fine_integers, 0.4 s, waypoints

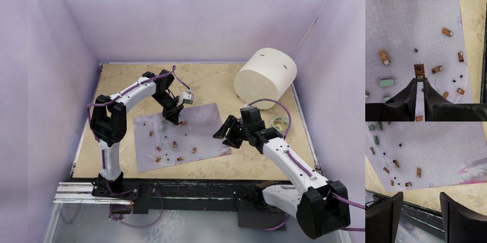R 229 -133 119, 42 48 -77, -20 -77 -60, 53. L 309 64 101, -25 -63 -73, -94 -4 35, 7. Camera -139 -23 915, 48 7 -87, 8 -100 -3
22929,-13258,11907,-24654,4391,-4687,5304,30932,6431,10058,18468,-15591,3067,728

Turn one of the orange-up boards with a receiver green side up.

24768,-10254,13818,-21569,2928,-4433,5352,30049,5064,12193,18022,-10358,2848,0
